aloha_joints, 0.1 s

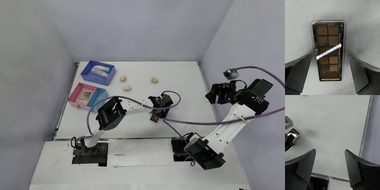R joints -49 59 78 -73 -45 -45, 209 -391 300, 80 16 -57, 20 -98 1, 61. L joints -65 129 97 -36 -13 -32, 224 -129 18, 36 -24 -90, -51 -86 2, 78. Camera -125 2 855, 52 -3 -86, -3 -100 2
[-1.135, 2.247, 1.691, -0.637, -0.235, -0.560, 0.89, -0.860, 1.036, 1.356, -1.282, -0.789, -0.787, 0.70]

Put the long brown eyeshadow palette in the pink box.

[-1.135, 2.247, 1.691, -0.635, -0.235, -0.560, 0.90, -0.860, 1.036, 1.356, -1.282, -0.789, -0.787, 0.71]
